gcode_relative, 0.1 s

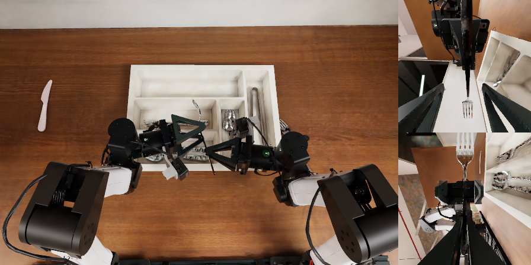R 268 -5 159, 14 99 -2, -6 -2 -100, 9. L 316 21 164, 22 -97 -2, -4 1 -100, 68. Camera 30 35 886, 37 -2 -93, -2 -100 1

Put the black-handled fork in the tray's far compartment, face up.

T1 G91 G1 X-0.8 Y0.0 Z-0.9 A0.0 B0.0 C0.0 S0.0
T2 G91 G1 X-0.1 Y-0.3 Z0.3 A-0.1 B-0.1 C-0.1 S69.6
